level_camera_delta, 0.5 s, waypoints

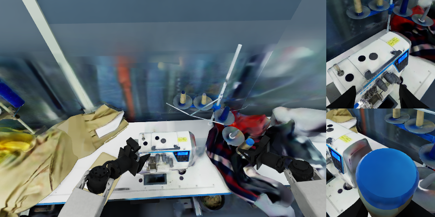R 366 674 347, -61 42 67, 74 0 67, 34. L -81 633 307, 59 45 67, 75 -2 -66, 54. Base. Camera 1001, 0 75 66, 100 0 0

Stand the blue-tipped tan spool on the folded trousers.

R312516455496460493489 L577482469502533498501 B500500500
